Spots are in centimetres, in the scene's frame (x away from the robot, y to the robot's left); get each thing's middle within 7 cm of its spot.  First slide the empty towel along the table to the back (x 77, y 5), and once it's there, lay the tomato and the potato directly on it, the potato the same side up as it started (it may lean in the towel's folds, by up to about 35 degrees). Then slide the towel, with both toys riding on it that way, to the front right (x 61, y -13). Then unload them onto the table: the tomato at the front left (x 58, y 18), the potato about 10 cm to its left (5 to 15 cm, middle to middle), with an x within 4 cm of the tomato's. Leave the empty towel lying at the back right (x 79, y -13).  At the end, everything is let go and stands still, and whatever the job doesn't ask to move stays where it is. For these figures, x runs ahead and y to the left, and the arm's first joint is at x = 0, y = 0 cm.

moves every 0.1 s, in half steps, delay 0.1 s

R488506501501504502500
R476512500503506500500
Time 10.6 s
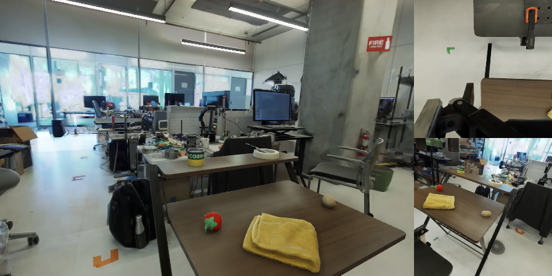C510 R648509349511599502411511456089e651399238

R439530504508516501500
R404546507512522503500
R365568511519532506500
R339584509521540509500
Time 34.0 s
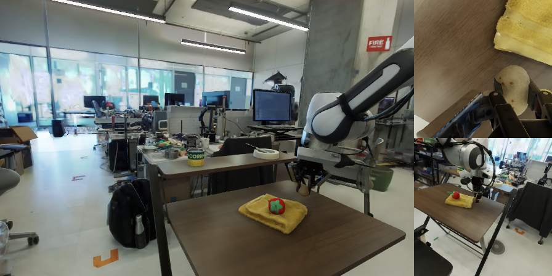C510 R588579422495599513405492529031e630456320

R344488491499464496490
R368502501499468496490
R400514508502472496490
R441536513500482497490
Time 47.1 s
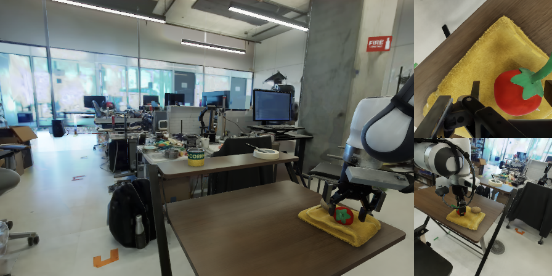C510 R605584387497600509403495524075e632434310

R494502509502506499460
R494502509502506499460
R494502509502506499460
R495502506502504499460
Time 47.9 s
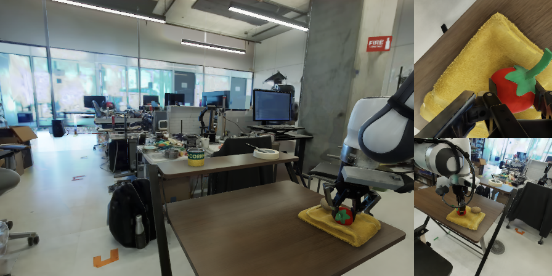C510 R604584388497599510404495527041e631435310

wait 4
R502486499
R500474497
R491458494
R481444487
R464442477499488498490
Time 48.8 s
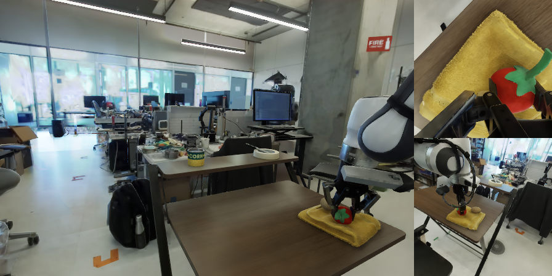C510 R604583389497599511404494527041e631434310

R452444463499476498490
R421456441498460497490
R398466423497448495490
R373474409495436493490
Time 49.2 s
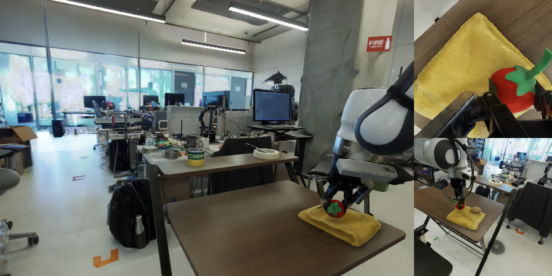C510 R595578388496599513401494516041e629432307

R357478403497430492490
R352478404497426492490
R354478406500424493490
R361480410500424493490
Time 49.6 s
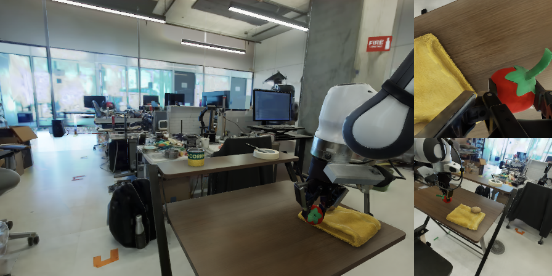C510 R569578375493599511402496479041e621431304

R367482418500426493490
R392492435499434491490
R412502453500440493490
R438516468498456494490
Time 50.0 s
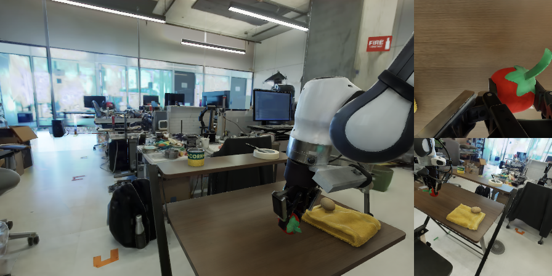C510 R552576364492599510413498451041e616431302

R456528480499470496490
R471548487498482497490
R476564490498488497490
R482558496499490498490
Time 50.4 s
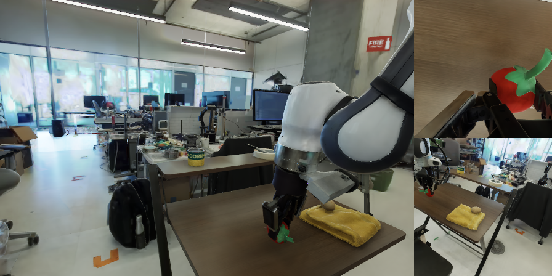C510 R545581360492599508420499441041e612435303

R487548502502492499490
R489530505502494499490
R490514507503494500490
R490504507503496500535
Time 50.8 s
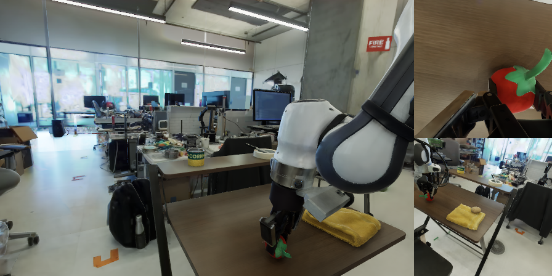C510 R544589359493600507420499439041e609440306

R492498506503496500535
R493496505503496500535
R492496503503496500526
R496482501503494500516
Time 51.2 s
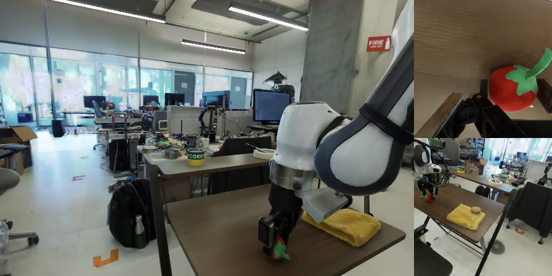C510 R544589360493600507420499439064e609441306

R497468500502494499506
R511444505
R524422510
R540418515499506498500
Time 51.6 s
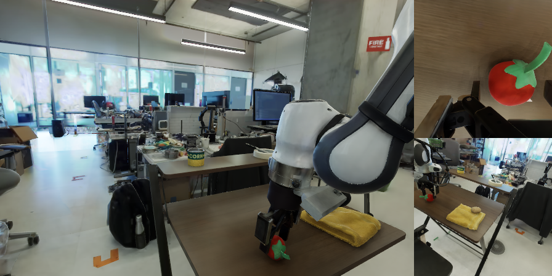C510 R543587361492599508421499439075e610440305

R558424515497516500500
R589442527494530499500
R612458540493542500500
R635472558493552500500
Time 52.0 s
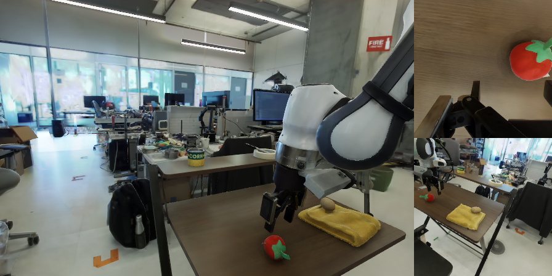C510 R550579369492599511416500446075e614435304

R650480572493560500500
R653482580492562503500
R650482582492564503500
R643482587493564505494
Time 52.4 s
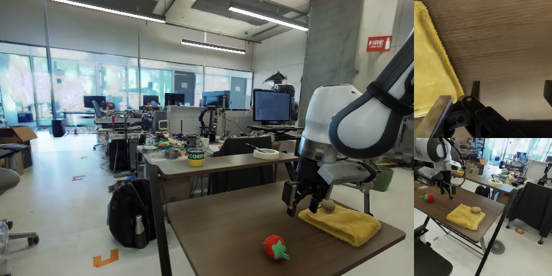C510 R572578383495599512404499471075e621434307

R639482590493564505494
R631486590493562505495
R624492591492560506500
R600500578492552506500
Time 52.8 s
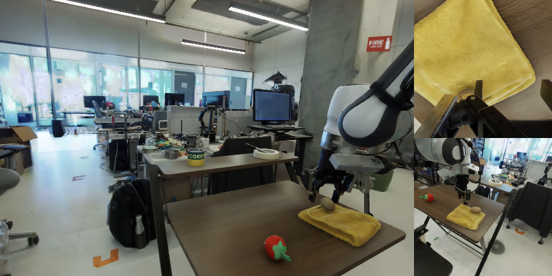C510 R595576398498599513400497502069e629435309

R579506566492546506500
R546514543493532505500
R520520525493522505500
R501516509493512505500
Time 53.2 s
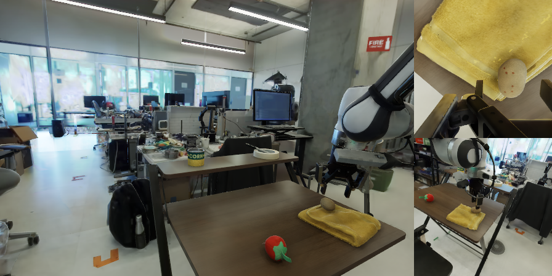C510 R609576409499599513403496522068e633438313

R493510500493508505500
R492502496493506505500
R494498495493506505500
R493496493493504505500
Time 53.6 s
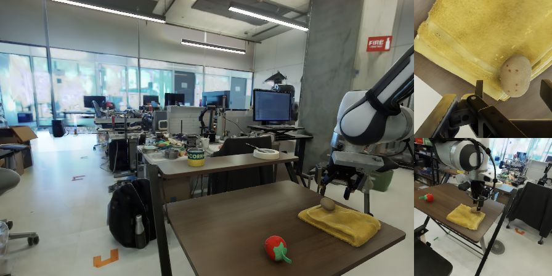C510 R610578410499599513403496525068e633441314

R494496492492504503500
R494496492495502503500
R494498495
R494498495
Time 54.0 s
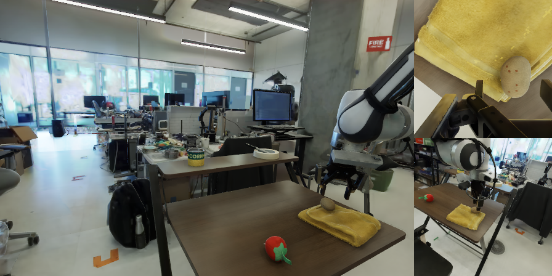C510 R610578410499599511404496527068e633441314

R497498495
hold
hold
hold
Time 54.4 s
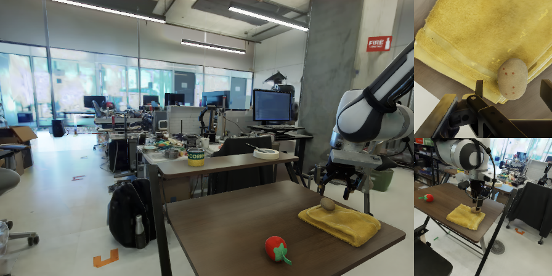C510 R609578409498599511404495527068e633441314

hold
hold
hold
hold
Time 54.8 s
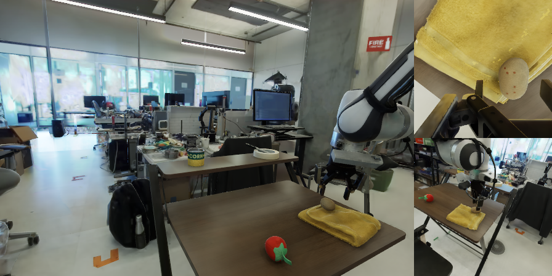C510 R609578409497599510404495526068e633441314

hold
R495504503500508500500
R491510509500518500500
R488524514498520501500
R486538518500520500500
R487548519500516500500
R490554520500512497500
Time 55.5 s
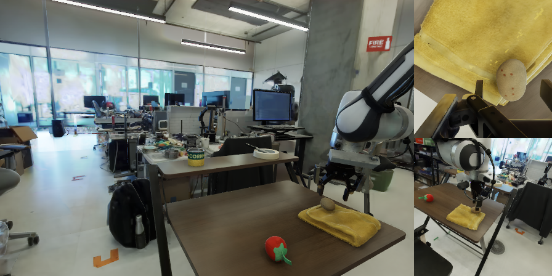C510 R608580409496599509406493533068e633442315

R492546520502508496500
R495536521502506496500
R497524520505506497500
R498518518505506497500
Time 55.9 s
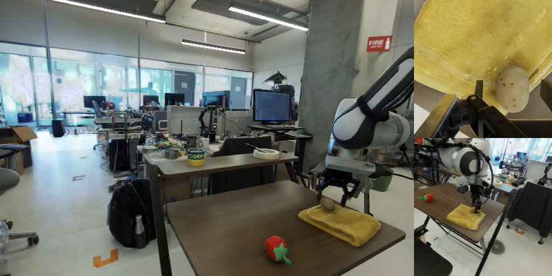C510 R607584409496600508406493534068e632446316

R498514518505506497500
R498514518505506497500
R498514518505506497460
R500514517505506497460
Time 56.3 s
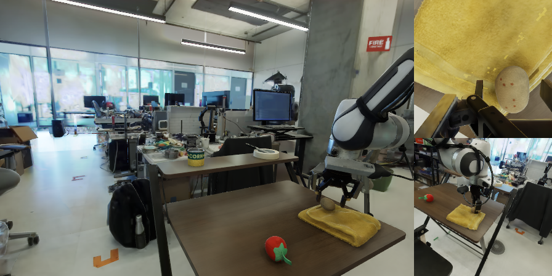C510 R607585410496600508406493534065e632446317

R499514516505506497460
R499512516505506497460
R499512516505504497460
R498510511503502498466
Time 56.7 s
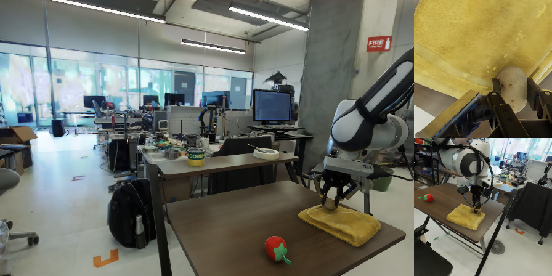C510 R607585411497600509407494536032e631447317

R499506508502502499470
R501504504502500499470
R503502500500500500470
hold
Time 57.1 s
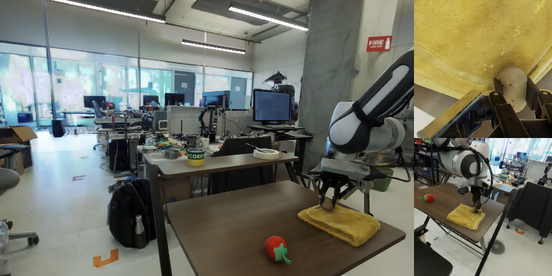C510 R606586412498599510407494537030e630448317

R503500498
R503500498
R503500498
hold
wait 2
